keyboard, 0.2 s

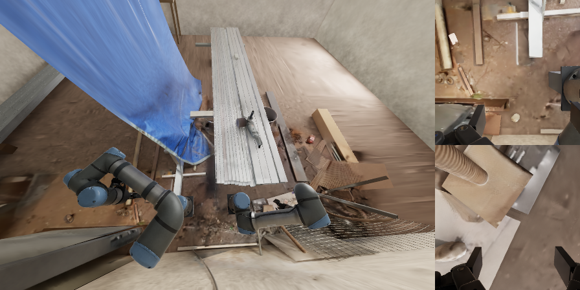R 643 1371 142, -11 94 32, -61 -32 73, 76. L -478 839 132, -4 98 18, 100 3 7, 87. Camera 1564, 3 86 52, 100 -4 0

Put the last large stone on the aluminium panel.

R> a61 w2 i3 e1 j3
